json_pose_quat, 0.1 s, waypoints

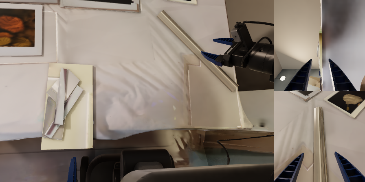R 456 -224 72, 52 48 -71, 68 -73 0, 74. L 65 276 6, 100 0 0, 0 0 -100, 40. Camera 146 192 703, 21 -19 -96, -4 -98 18
{"right": {"position": [0.456, -0.224, 0.072], "rotation": [0.140, -0.861, -0.336, -0.354], "gripper": 0.074}, "left": {"position": [0.065, 0.276, 0.006], "rotation": [0.499, -0.499, 0.501, -0.502], "gripper": 0.040}}

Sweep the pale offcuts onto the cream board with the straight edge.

{"right": {"position": [0.456, -0.225, 0.075], "rotation": [0.139, -0.861, -0.338, -0.353], "gripper": 0.075}, "left": {"position": [0.062, 0.275, 0.006], "rotation": [0.498, -0.499, 0.503, -0.500]}}
